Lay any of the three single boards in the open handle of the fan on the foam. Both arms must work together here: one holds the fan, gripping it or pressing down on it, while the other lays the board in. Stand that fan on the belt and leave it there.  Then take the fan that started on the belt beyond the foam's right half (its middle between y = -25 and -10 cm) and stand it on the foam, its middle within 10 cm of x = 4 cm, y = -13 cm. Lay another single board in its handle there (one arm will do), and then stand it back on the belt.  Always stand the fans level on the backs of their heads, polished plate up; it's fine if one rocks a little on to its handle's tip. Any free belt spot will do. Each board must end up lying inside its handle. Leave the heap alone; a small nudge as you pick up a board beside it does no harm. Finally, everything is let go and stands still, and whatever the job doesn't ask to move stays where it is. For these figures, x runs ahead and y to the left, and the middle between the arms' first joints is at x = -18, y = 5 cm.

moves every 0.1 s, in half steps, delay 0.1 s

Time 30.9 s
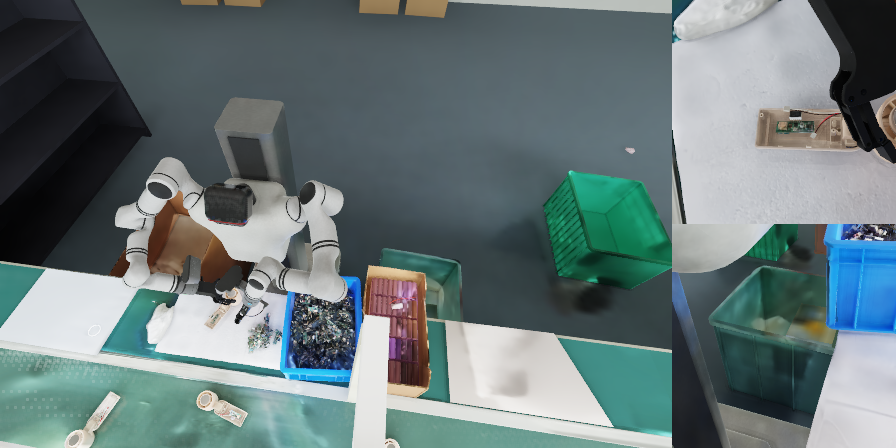C554 R403778370570570515521501402052e333712409 L418771348462592502544517588061e497678331

R502500498498500500460e507506503
R502500500498500500460e507506505
R502500500500500498460
hold
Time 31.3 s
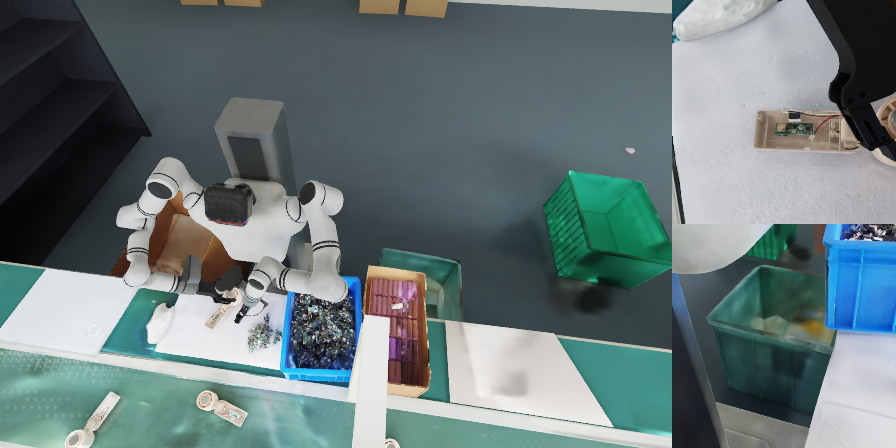C554 R403778370571569515520500402052e333713409 L418772348462592502544516588061e497679331

hold
hold
hold
hold
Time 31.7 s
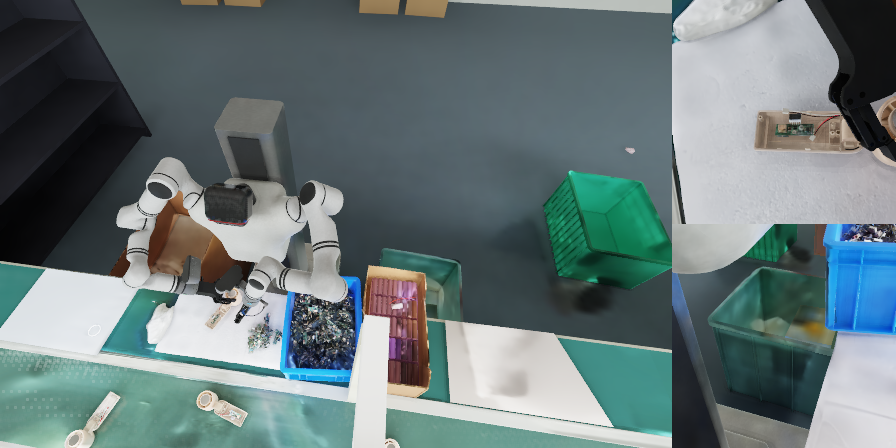C554 R404778370571569515521500402052e333712408 L418772348462592502544516588061e497680331

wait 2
R493484481500504500490
R487468460500506500490
R474474419500526500490
R463486393500546502490
R457494380500550502490
